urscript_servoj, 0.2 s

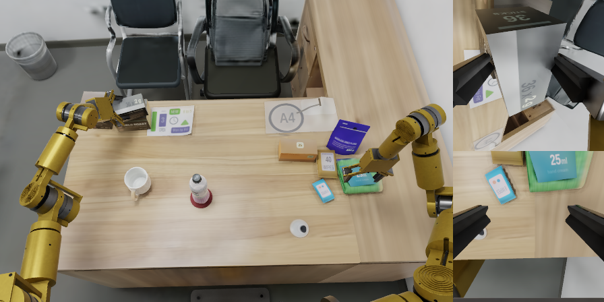R joints -47 39 86 -99 56 135 28, 440 -474 200, 2 -1 -100, -3 -100 1, 91. L joints 14 65 -28 -31 -64 54 -119, 808 414 162, 57 -19 -80, 82 25 52, 72. Camera 9 -7 1324, 45 0 -89, -3 -100 -2
servoj([-0.8151, 0.6883, 1.5010, -1.7270, 0.9851, 2.3544, 0.4910]) # right
rq_move(0) # right
servoj([0.2375, 1.1342, -0.4852, -0.5407, -1.1190, 0.9373, -2.0794]) # left
rq_move(52) # left

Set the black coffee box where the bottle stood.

servoj([0.1992, 1.0915, -0.4943, -0.6779, -1.1137, 1.0328, -2.1030]) # left
rq_move(104) # left
